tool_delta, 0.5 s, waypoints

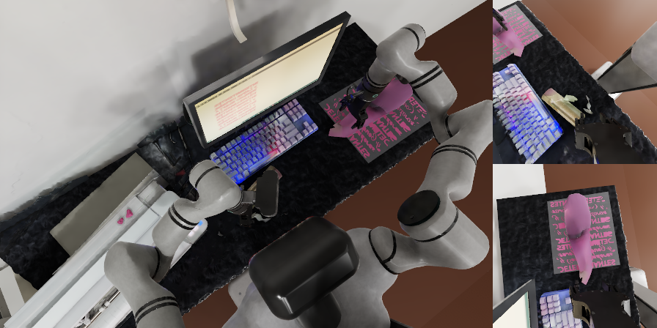R 313 821 411, -1 100 0, 45 0 -89, 63. L 12 827 122, 23 97 -2, -9 0 -100, 46. Camera 934, 0 95 30, 100 0 0

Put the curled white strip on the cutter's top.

R500500500500500500501 L516502518497501511499
